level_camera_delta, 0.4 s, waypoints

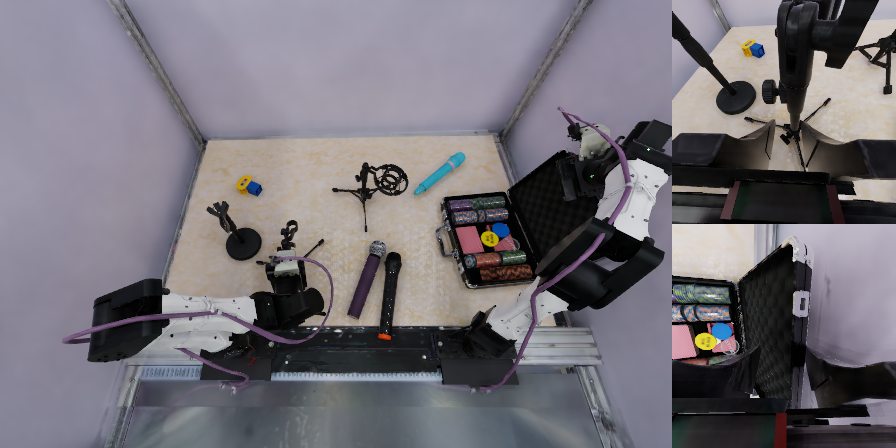R 599 652 454, 21 80 56, 95 -31 9, 67. L -163 782 312, -12 22 97, 99 6 11, 45. Camera 862, -3 87 49, 100 4 0

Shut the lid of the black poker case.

R430475499508499495487 L511489515506501494499
